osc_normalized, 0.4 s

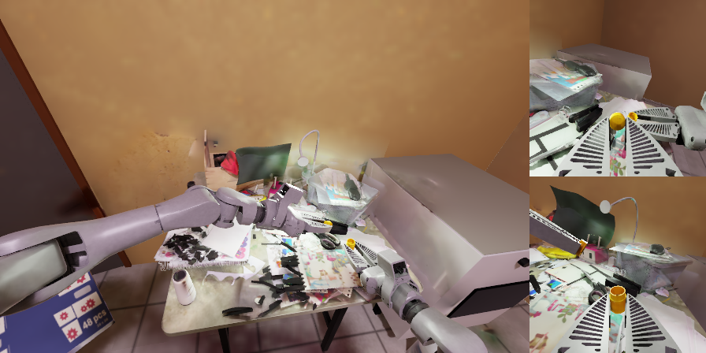R 516 -251 74, 93 22 -30, 27 -96 13, 26. L 536 -154 147, 28 -85 -45, -90 -40 18, 25. Base. Camera 49 31 648, 83 1 -55, 3 -100 2

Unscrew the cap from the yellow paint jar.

[-0.037, -0.141, -0.026, 0.084, 0.021, -0.049, 1.00, -0.002, -0.059, -0.010, -0.116, -0.117, -0.086, 1.00, 0.000, 0.000, 0.000]
